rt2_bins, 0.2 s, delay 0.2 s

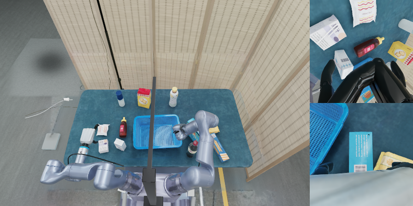R 404 -296 197, 40 25 -88, 54 -84 0, 103, tips -18 70 139, -23 158 140, -29 79 91, -40 82 72, -55 80 61. L 325 407 180, 43 -43 -79, 87 -4 50, 102, tips 21 69 138, 32 158 137, 32 78 86, 43 81 68, 57 78 58. Camera -175 -21 1325, 56 3 -83, 3 -100 -1

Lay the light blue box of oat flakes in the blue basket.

0 129 129 122 128 128 128 15 128 128 128 128 128 128 128 128 128 128 128 128 128 128 128 128 128 128 128 128 128 0 128 128 128 128 128 128 128 128 128 128 128 128 128 128 128
